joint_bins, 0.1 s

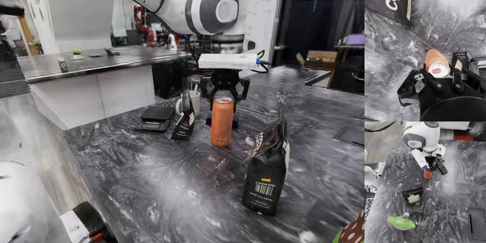R joints -9 -3 1 -117 1 115 -34, 535 -71 127, 1 1 -100, -42 91 1, 66. Camera 21 -360 377, 66 60 -45, 66 -75 -3

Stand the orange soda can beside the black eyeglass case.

128 128 128 128 128 128 128 76
